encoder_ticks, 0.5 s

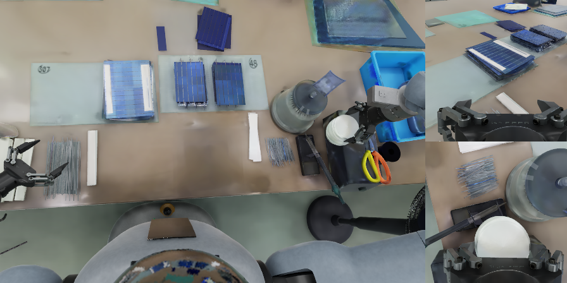R joints -82 -44 8 90 49 8 -50, 365 -559 189, 1 -1 -100, 98 -19 1, 86. L joints 98 -69 -74 -118 -12 22 70, 313 314 110, 66 -55 -51, -62 -78 4, 103. Camera 137 11 934, 24 -18 -96, -4 -98 17
1112,1550,2138,3072,2600,2133,1477,86,3168,1261,1204,701,1908,2293,2842,103

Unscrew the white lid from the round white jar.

1094,1494,2250,3344,2684,1909,1629,76,3076,1320,1469,702,1924,2240,2819,103
